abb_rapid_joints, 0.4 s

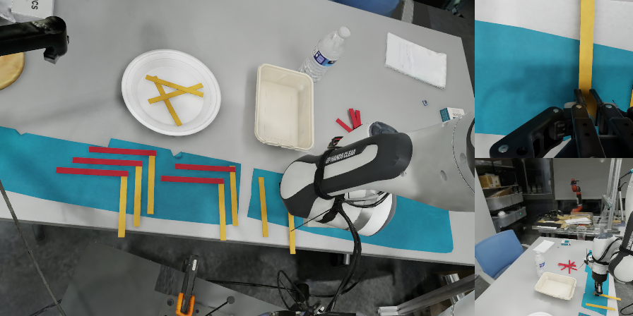R joints -16 35 4 -141 -18 175 -15, 437 -68 26, -1 1 -100, -34 94 2, 11. Camera 53 246 865, 45 -17 -88, 27 -91 31
MoveAbsJ [-16.5,35.3,3.6,-140.5,-17.9,175.1,-15.4], vmax, fine, tool0;
g_MoveTo 11.1;

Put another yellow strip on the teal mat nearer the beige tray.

MoveAbsJ [-15.1,37.0,2.2,-138.4,-18.0,175.6,-15.0], vmax, fine, tool0;
g_MoveTo 0.0;
